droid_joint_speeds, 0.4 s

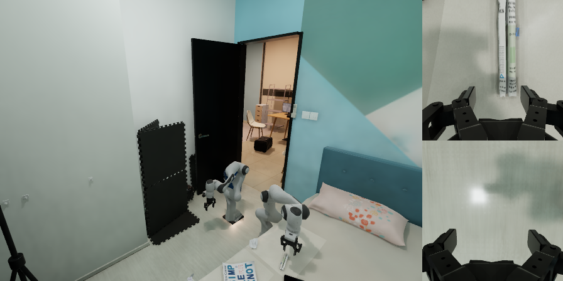R joints 1 -39 0 -153 -1 113 46, 333 -251 310, -1 -1 -100, -100 0 1, 85. L joints 25 9 24 -76 -4 84 -11, 404 677 517, 0 -1 -100, 26 -97 0, 55. Camera 1517 1146 1653, -62 -72 -30, -76 65 0

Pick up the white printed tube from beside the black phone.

[0.00, 0.00, 0.00, 0.00, 0.00, 0.00, 0.00, 0.00, -0.01, -0.01, 0.00, -0.03, 0.00, 0.02, -0.01, 0.35]
